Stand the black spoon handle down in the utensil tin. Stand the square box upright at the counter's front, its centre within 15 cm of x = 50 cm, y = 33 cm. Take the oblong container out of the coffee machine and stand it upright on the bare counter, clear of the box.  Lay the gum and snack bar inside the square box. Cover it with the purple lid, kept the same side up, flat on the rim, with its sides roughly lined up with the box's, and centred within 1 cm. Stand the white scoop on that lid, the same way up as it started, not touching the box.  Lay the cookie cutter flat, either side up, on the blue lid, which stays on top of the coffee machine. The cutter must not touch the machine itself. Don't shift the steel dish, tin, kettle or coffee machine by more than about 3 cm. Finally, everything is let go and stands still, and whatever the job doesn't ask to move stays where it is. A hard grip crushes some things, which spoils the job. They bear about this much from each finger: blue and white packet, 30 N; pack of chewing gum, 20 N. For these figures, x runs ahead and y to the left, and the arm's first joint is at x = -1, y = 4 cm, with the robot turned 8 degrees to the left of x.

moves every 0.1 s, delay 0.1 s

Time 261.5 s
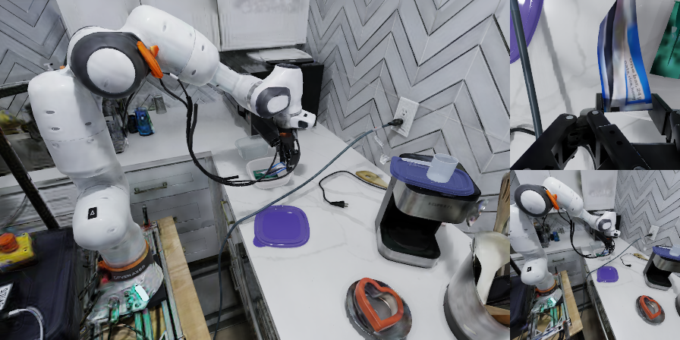C535 R524631438503600501461501592048e428524375

R494529528499496503500
R499528520500497502500
R503526514
R506523512
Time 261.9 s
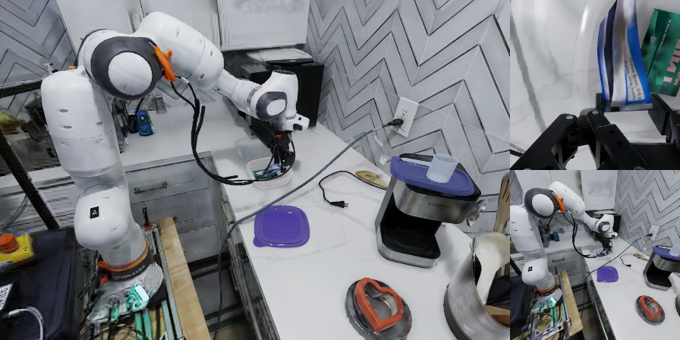C535 R521638445500600498458501591048e432526378

R506520511
R505517510
R504515509
R503514509
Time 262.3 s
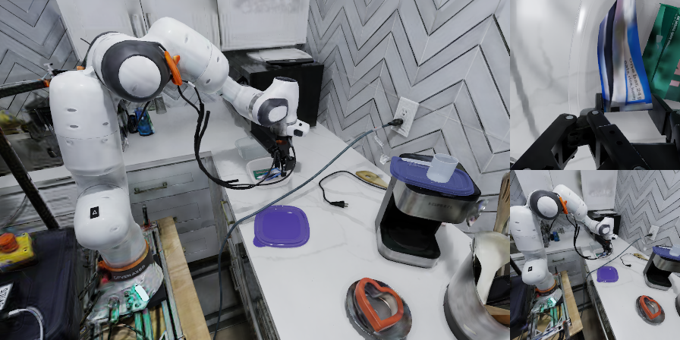C535 R521643445499600498457501590048e435527379

R503512509
R502513508
R502514508
R502512508
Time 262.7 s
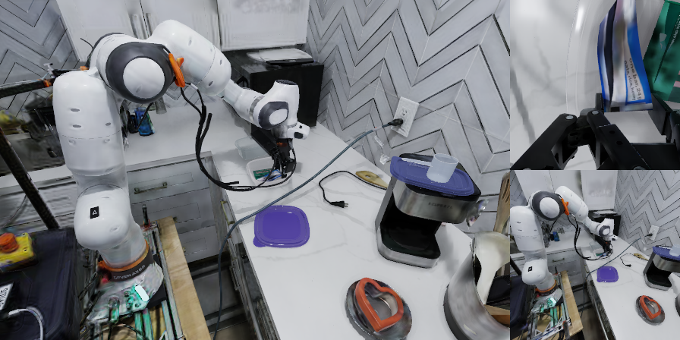C535 R522645445499600498457501590048e436528380

R501510507
R501507507502500499507
R501505507502500498507
R501505507502500498505
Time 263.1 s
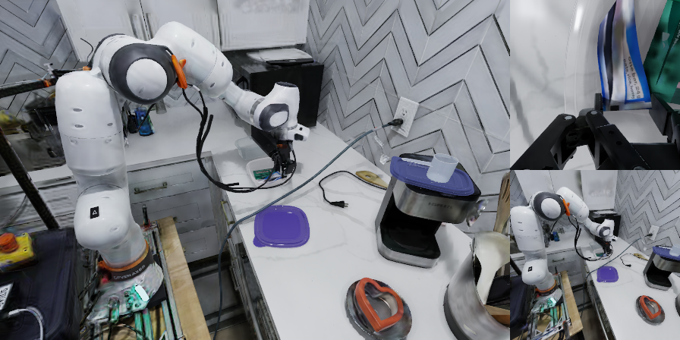C535 R522647446499600498457501590052e437528380

R501505507
R499505506
R499504504
R499502502
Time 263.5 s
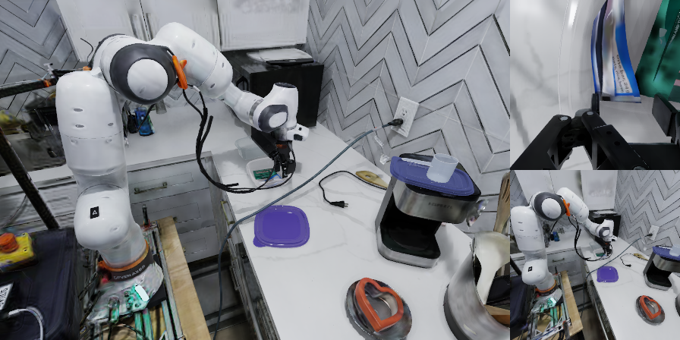C535 R522648447500600499457501590055e437528381

hold
hold
hold
hold
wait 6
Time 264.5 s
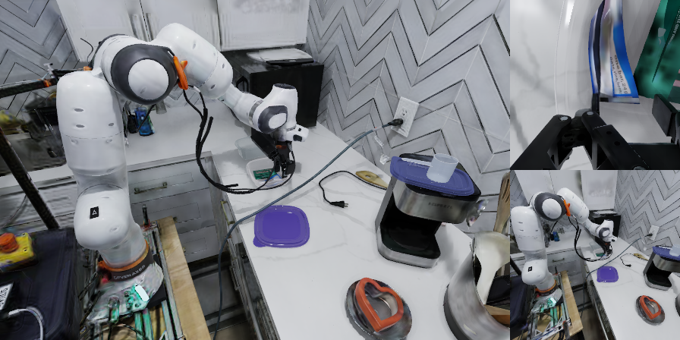C535 R522648447501600500457500590055e437528381

R500494500
R500488499
R500472497
R499456495
R497453482500502501500
R495455472500504502500
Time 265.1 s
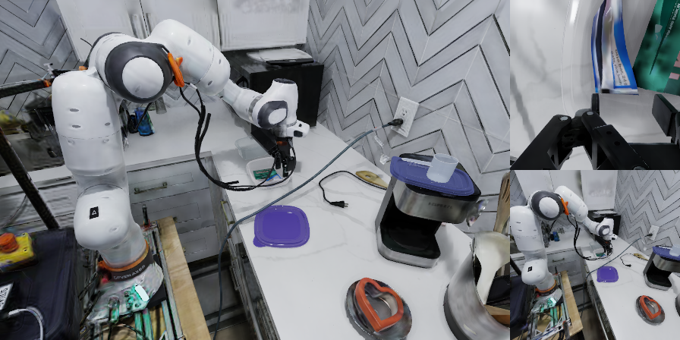C535 R523642447502600500458501591055e435527379

R493467461500506502500
R491479454501507503500
R488488451501507503500
R487492450501507503500
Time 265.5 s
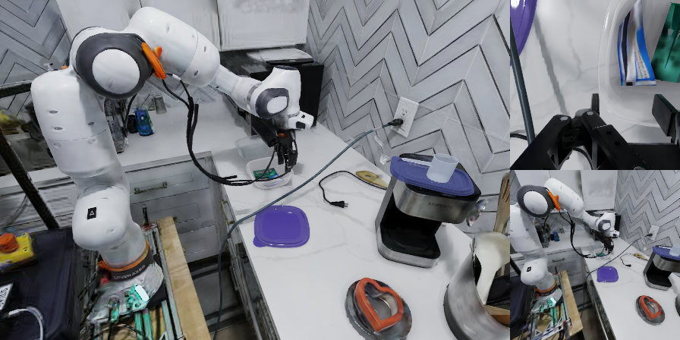C535 R524632436503600499465502593055e428524375

R486493450502506503500
R486493451502506503500
R486494451502506502500
R486495452502506502500
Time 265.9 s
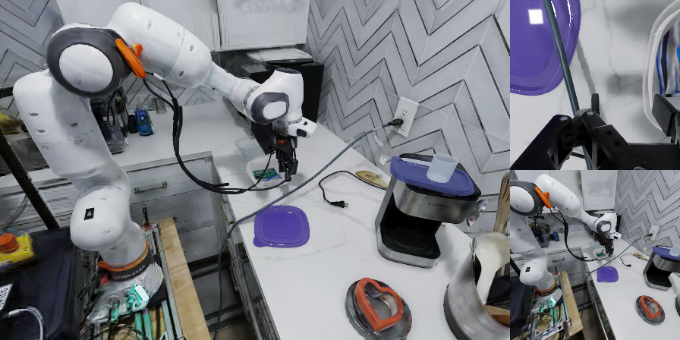C535 R523631421502600498473503596055e422521370

R486497453503506502476
R487499453503506502476
R488500454503506502480
R489501454503506501490
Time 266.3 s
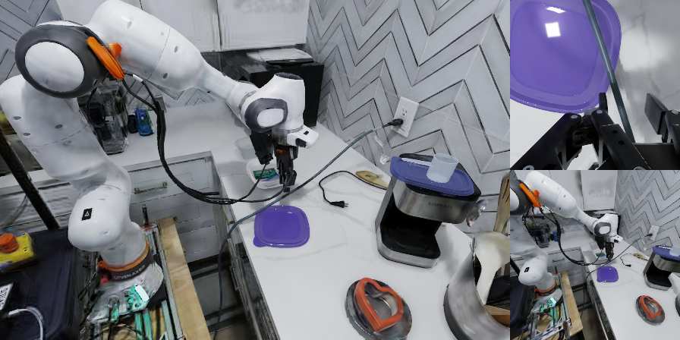C535 R521631406501600497482503598037e416520367

R490502455503506501500
R491502456504506500500
R492502456504505500500
R493502456503505500500
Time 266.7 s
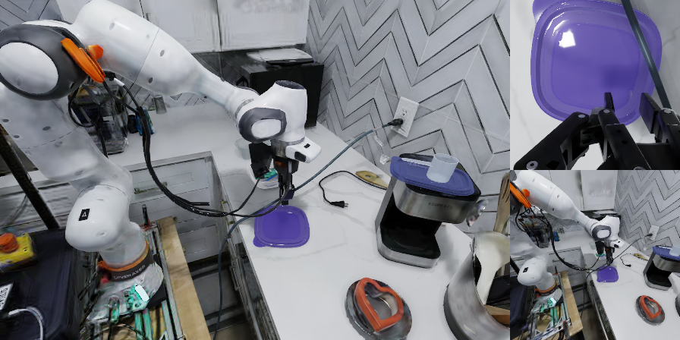C535 R519632392500600497490503599031e412520364

R493502456503505499500
R494502460503505499500
R495501469503503499500
R496500474502502499500
